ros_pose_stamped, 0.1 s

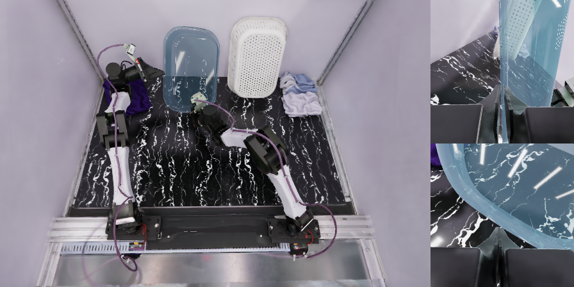R 494 118 61, 74 63 -24, 65 -76 0, 0. L 623 252 182, 43 -90 11, -73 -28 62, 6. Camera -147 31 958, 47 -3 -88, 1 -100 4
right_pose: {position: {x: 0.4935, y: 0.1179, z: 0.0614}, orientation: {x: -0.739, y: -0.270, z: -0.580, w: 0.214}}
right_gripper: {position: 0.0000}
left_pose: {position: {x: 0.6230, y: 0.2516, z: 0.1815}, orientation: {x: 0.650, y: -0.148, z: 0.464, w: 0.583}}
left_gripper: {position: 0.0060}

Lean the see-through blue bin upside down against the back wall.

right_pose: {position: {x: 0.4935, y: 0.1141, z: 0.0539}, orientation: {x: -0.744, y: -0.272, z: -0.573, w: 0.210}}
left_pose: {position: {x: 0.6248, y: 0.2525, z: 0.1826}, orientation: {x: 0.649, y: -0.144, z: 0.471, w: 0.580}}
left_gripper: {position: 0.0000}
